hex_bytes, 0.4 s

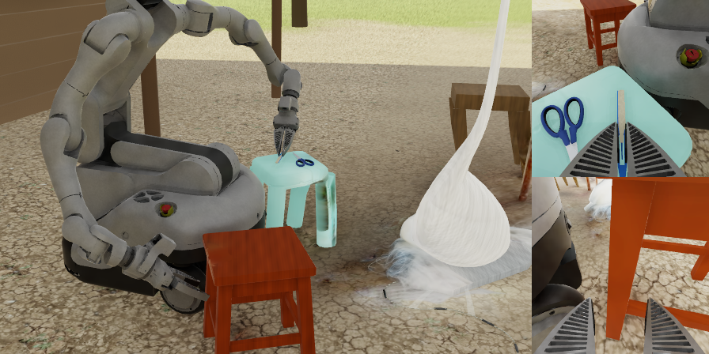R -190 892 1505, 73 60 33, 42 -1 -91, 75. L 59 704 2207, -15 69 -70, -98 0 21, 9. Camera 1060, 0 34 94, 100 0 0

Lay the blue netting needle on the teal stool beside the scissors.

81C7FB87E8008008005F77D77F4829800800800F83
